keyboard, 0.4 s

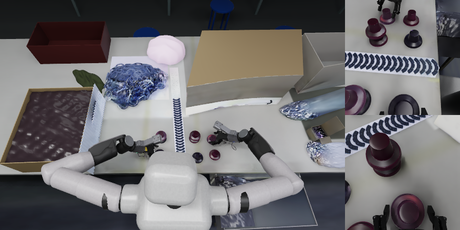R 298 1214 514, -52 80 30, 50 0 87, 70. L -69 1155 392, 59 80 12, 18 1 -98, 70. Camera 1252, 2 87 49, 100 -2 0

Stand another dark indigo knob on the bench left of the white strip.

L> d7 f9
